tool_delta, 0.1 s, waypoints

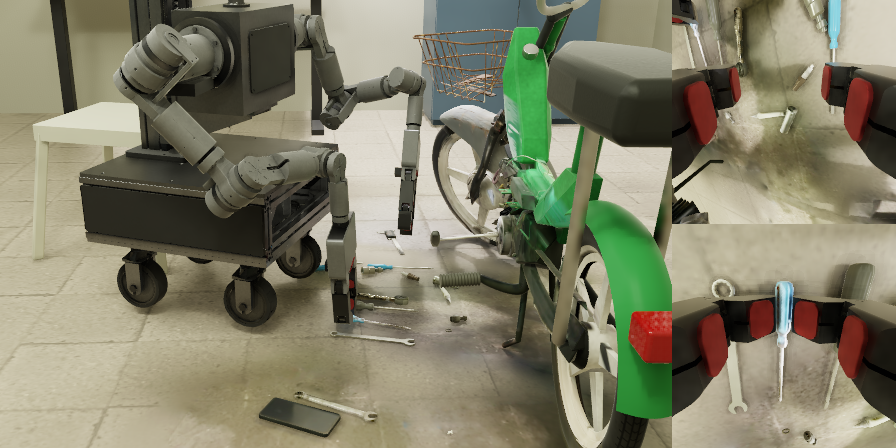R 30 930 1798, 6 99 12, 18 -13 98, 3. L 210 787 2121, -9 89 -45, 18 46 87, 106. Camera 945, 0 34 94, 100 0 0

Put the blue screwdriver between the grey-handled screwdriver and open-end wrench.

R500502502499499499497 L501501500500500500499
